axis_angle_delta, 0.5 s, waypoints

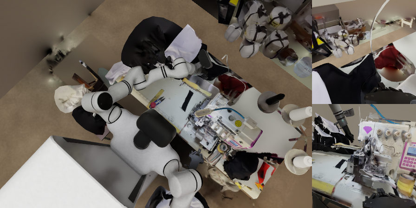R 177 -256 54, 92 22 -33, 29 -94 17, 3. L 542 10 130, 52 -28 -80, -48 -88 0, 0. Camera 3 -71 1375, 16 14 -98, 66 -75 0

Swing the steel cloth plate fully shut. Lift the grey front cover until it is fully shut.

right position: 3.6 0.7 -1.9; rotation: 0.90 0.32 -0.30 9.5; gripper: 0.0
left position: -1.9 -0.1 -3.7; rotation: 0.13 0.79 0.60 1.0
